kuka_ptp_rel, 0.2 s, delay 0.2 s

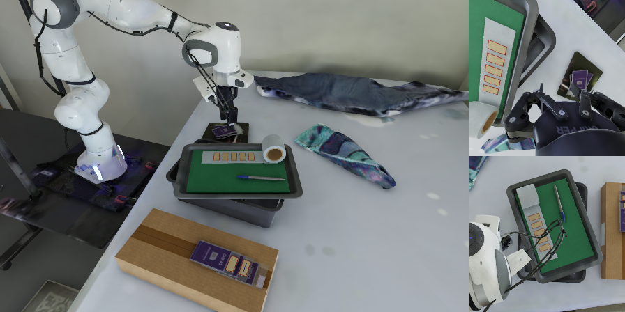R joints 15 -4 1 -125 0 120 -26, 499 144 155, -2 -1 -100, -65 76 1, 70. Camera 805 -671 714, -25 73 -64, 95 32 0

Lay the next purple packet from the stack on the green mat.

PTP_REL {A1 1.03, A2 0.95, A3 1.15, A4 -0.49, A5 -0.11, A6 1.41, A7 1.36}
GRIP(69.0)
